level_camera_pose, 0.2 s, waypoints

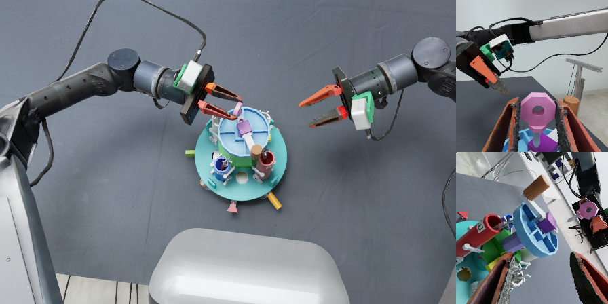R 159 745 283, -90 25 -35, -42 -74 53, 41. L 11 713 277, 90 -13 -41, -41 -1 -91, 25. Camera 1027, 0 96 26, 100 0 0
R540686321410525465458426553041 L503678319590487459459499409025

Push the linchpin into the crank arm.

R540686321410525465459427554042 L504679319590487459458500409012
